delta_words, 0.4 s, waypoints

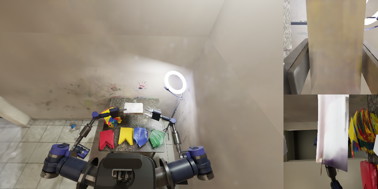R 66 1117 659, -94 1 35, 0 100 -3, 85. L -159 1123 673, 96 1 26, 1 -100 0, 40. Camera 1356, 1 78 63, 100 -2 0

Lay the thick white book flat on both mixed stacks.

R left 45 down 1 away 18 tipnear 1 close 1 L right 0 tipaway 0 close 40
